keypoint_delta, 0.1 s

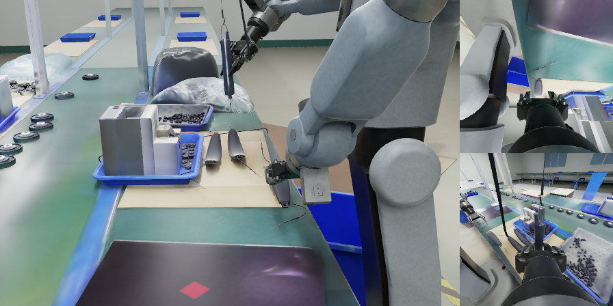R -12 286 1524, -52 64 -57, -71 5 70, 30. L 113 417 1005, -8 58 81, -100 0 -10, 59. Camera 480, 0 33 94, 100 1 0

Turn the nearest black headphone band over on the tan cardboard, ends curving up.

R500500500479502521521499479 L498513520506502499497502497
